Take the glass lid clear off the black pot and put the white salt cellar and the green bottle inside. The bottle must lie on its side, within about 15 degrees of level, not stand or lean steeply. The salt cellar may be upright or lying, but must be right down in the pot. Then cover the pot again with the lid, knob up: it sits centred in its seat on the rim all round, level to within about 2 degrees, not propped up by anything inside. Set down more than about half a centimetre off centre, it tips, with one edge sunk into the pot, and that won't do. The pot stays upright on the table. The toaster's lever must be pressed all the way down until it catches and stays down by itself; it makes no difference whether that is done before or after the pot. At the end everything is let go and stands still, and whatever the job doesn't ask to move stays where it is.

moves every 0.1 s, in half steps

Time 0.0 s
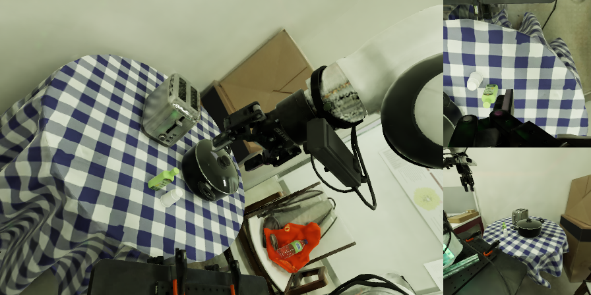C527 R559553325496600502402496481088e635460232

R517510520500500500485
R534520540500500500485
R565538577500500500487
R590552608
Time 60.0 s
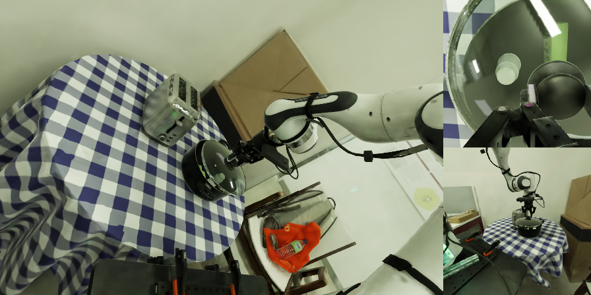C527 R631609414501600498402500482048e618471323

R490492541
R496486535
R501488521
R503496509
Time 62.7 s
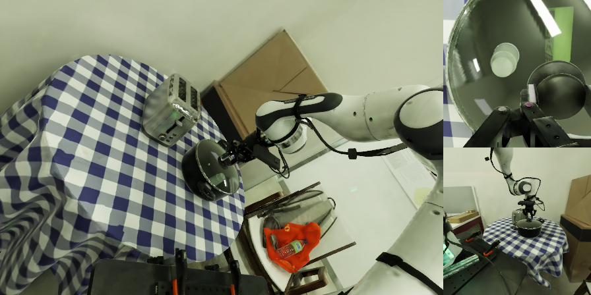C527 R630616418500600499402500482048e618476329

hold
hold
hold
hold
R500498497500500500514
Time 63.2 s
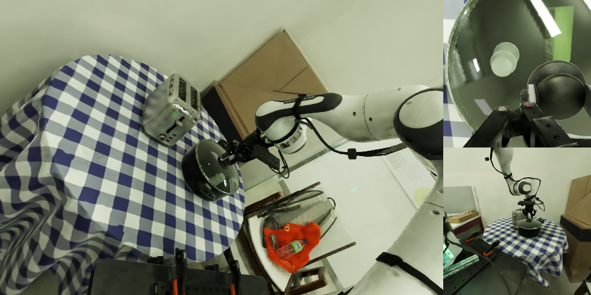C527 R630616419500600500402500482048e618476329

R500498497500500500512
R500498497500500500512
R500500494500500500506
R500504492
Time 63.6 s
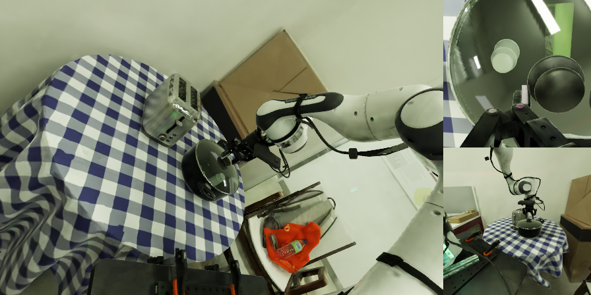C527 R630615419500600501402500482060e618476328

R501508490
R500508492
R500504494
hold
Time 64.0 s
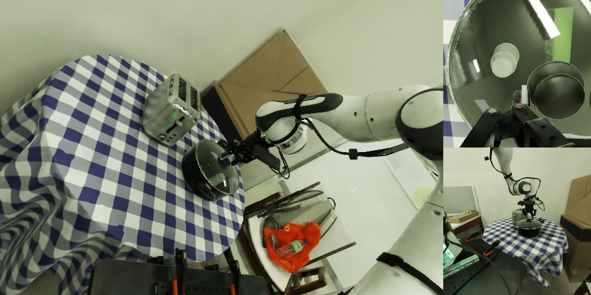C527 R630616418500600500402500482061e618476328

hold
hold
R493474501
R487448501
R439432501511502500500
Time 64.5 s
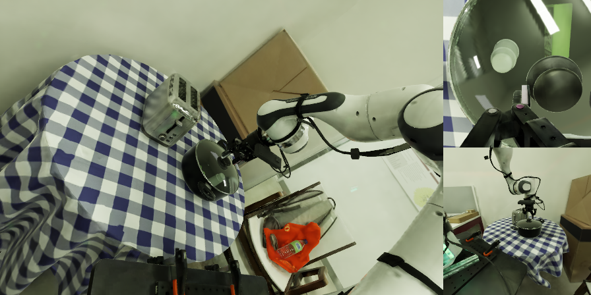C527 R629613419499600502402500481061e618474327

R394426495518504502500
R352440489525508503500
R328460485531510503500
R320476483534510503500
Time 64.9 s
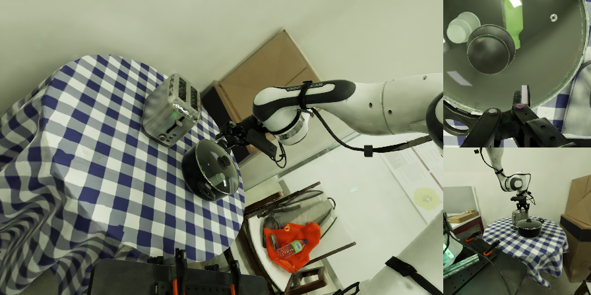C527 R607604421497599516401500483061e612469319

R322488485534512503500
R332496489532512504500
R342500493531512503500
R383514501525510500500
